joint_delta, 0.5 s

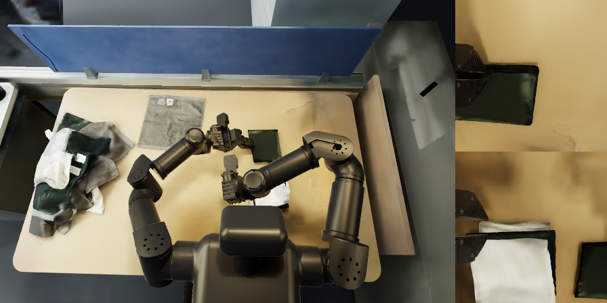R joints -98 -18 110 -130 -174 -18 -86, 239 -28 112, 3 -26 -97, 12 -96 26, 21. L joints -58 29 -69 -76 142 35 44, 505 -53 36, 11 -60 -79, 12 -78 61, 9. Camera 25 49 1200, 36 1 -93, 2 -100 0

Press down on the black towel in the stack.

R497550513551486503484499 L514585516465506542470491
